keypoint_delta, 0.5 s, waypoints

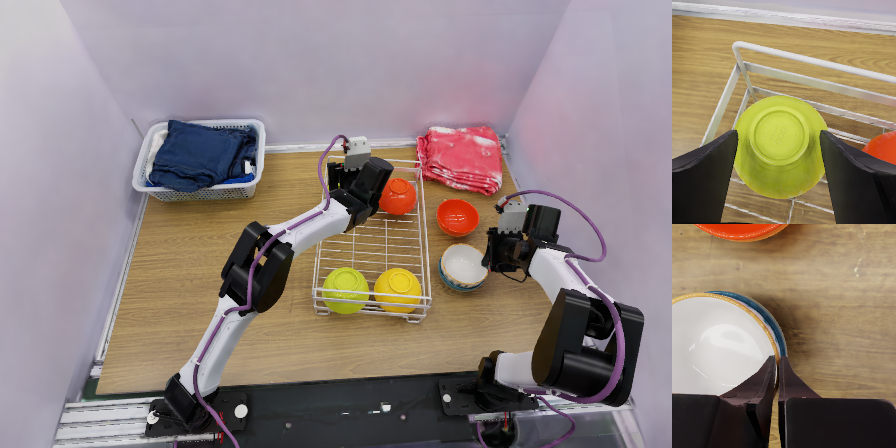R 369 828 452, -13 79 60, 99 10 9, 4. L 30 773 662, -20 35 92, 98 2 21, 69. Camera 896, 0 83 56, 100 0 0

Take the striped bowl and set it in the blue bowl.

R501505499508501502499499500 L500508500504503501496501498
